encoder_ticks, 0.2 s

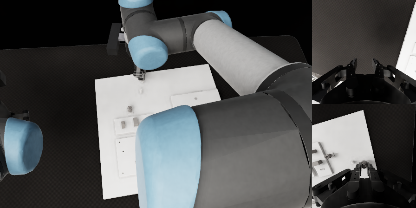R joints -168 -50 80 -119 -90 -72, 670 31 61, 0 0 -100, 99 -10 0, 14. L joints -187 -93 125 -122 -90 -24, 422 331 141, 0 0 -100, 28 -96 0, 42. Camera 153 -8 760, 50 0 -87, -1 -100 0
137,1477,2954,689,1024,1228,14,-82,987,3476,656,1022,1780,42

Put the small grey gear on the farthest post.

136,1480,2957,684,1025,1227,0,-82,987,3476,656,1022,1780,42
